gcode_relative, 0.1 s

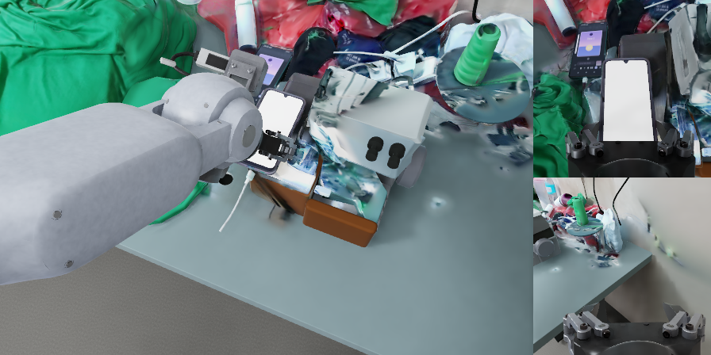R 302 -451 252, 76 30 -58, 38 -93 1, 90. L 570 273 106, 47 -16 -87, -34 -94 0, 80. Camera 181 249 731, 46 2 -89, 5 -100 0

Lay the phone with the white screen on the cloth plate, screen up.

T2 G91 G1 X0.4 Y0.1 Z0.1 A0.0 B0.0 C0.0 S63.2
